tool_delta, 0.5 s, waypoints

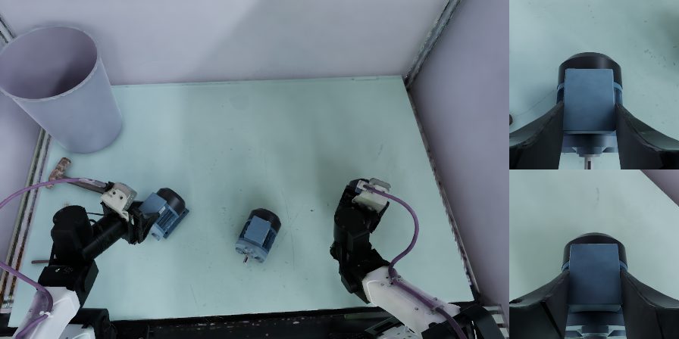R 277 804 359, 44 20 87, 90 -5 -44, 44. L -235 803 323, 55 32 77, 82 -4 -57, 44. Camera 926, 2 88 47, 100 -2 0

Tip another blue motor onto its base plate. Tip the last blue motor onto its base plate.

R484501485503501503498 L463503476498502498498
